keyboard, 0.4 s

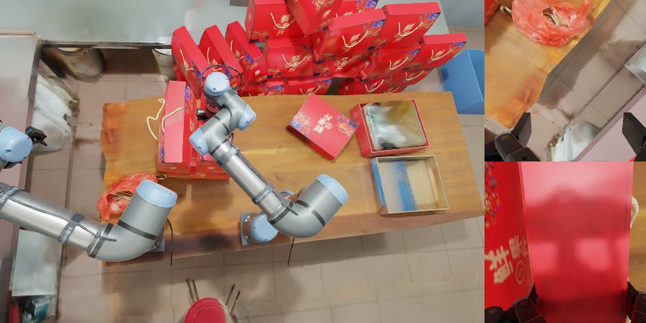R 19 1027 436, 0 100 0, 100 0 -2, 70. L -598 940 254, 0 100 0, -72 0 -70, 88. Camera 1515, 13 96 25, 99 -13 0

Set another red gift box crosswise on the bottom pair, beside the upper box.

R> f4 x40
